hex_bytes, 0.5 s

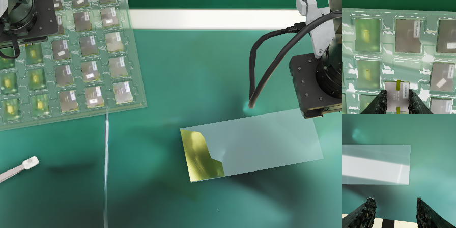R 218 742 275, 1 100 -2, 98 0 18, 41. L -176 821 406, -7 98 20, 98 3 21, 23. Camera 854, 4 94 33, 100 -4 0

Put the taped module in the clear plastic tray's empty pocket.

8008008008008008008E48078108177FD7FF807C98
